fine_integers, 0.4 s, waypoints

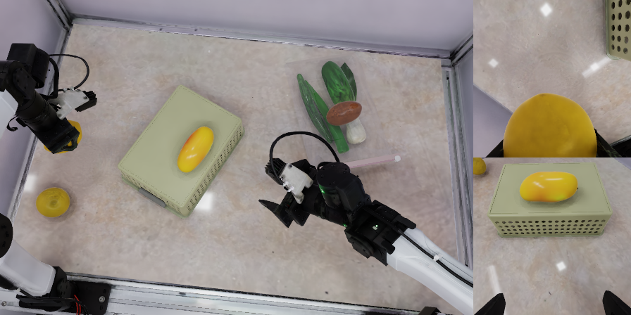R 270 -53 165, 35 72 -60, 90 -44 -1, 83. L 339 430 149, -2 0 -100, -63 -77 1, 64. Camera 71 20 920, 32 2 -95, 10 -100 1
26966,-5346,16458,-20863,-12912,-10342,8336,33914,42952,14945,29540,-10536,-362,6434

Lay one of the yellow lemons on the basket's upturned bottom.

26964,-5341,16470,-20849,-12919,-10358,8208,34084,26986,16276,30423,-7913,-7,6102
